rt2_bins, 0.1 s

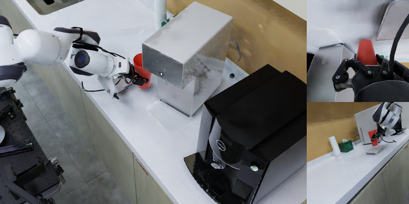R 668 -191 73, 75 -3 -66, 5 100 2, 71. Camera 79 -1126 1193, 37 53 -76, 82 -57 0

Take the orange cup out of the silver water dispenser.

0 132 130 128 128 128 127 101
